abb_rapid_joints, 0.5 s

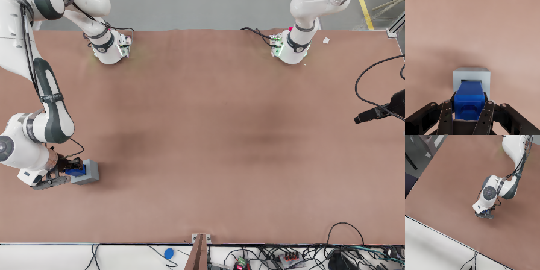R joints -4 35 2 -90 -1 124 -17, 695 -23 125, -1 -1 -100, 27 -96 1, 47. Camera 873 536 1046, -33 0 -94, 1 100 -1
MoveAbsJ [-4.1,34.6,2.4,-89.9,-0.6,124.5,-16.5], vmax, fine, tool0;
g_MoveTo 47.2;

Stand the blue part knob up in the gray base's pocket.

MoveAbsJ [-3.8,34.5,2.2,-90.9,-0.9,126.2,-15.9], vmax, fine, tool0;
g_MoveTo 6.7;
